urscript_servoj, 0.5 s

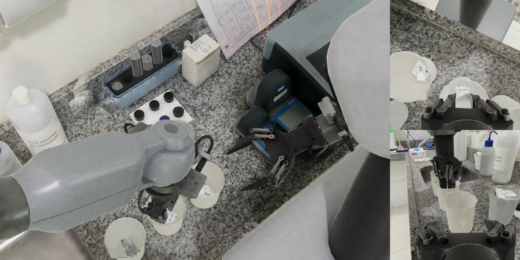R joints 20 -9 -97 132 46 9 -21, 269 -89 85, 31 84 -44, 94 -35 -1, 89. L joints 129 62 -83 -125 -12 21 57, 293 78 53, 0 0 -100, -42 91 1, 28. Camera -8 238 1016, 38 -30 -87, -62 -79 0
servoj([0.3506, -0.1518, -1.7007, 2.3038, 0.8006, 0.1506, -0.3676]) # right
rq_move(2) # right
servoj([2.2568, 1.0831, -1.4555, -2.1740, -0.2172, 0.3650, 1.0026]) # left
rq_move(175) # left

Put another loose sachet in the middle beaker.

rq_move(0) # right
servoj([2.2610, 1.0868, -1.4541, -2.1697, -0.2132, 0.3675, 0.9994]) # left
rq_move(180) # left
